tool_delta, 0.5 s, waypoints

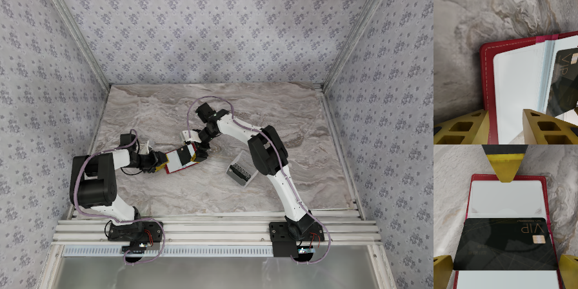R -115 905 491, -67 70 -27, -37 1 93, 84. L -221 934 448, 66 70 28, 65 -72 26, 24. Camera 955, 0 87 50, 100 0 0

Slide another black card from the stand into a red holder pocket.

R497503510499500500497 L498491502504500500499
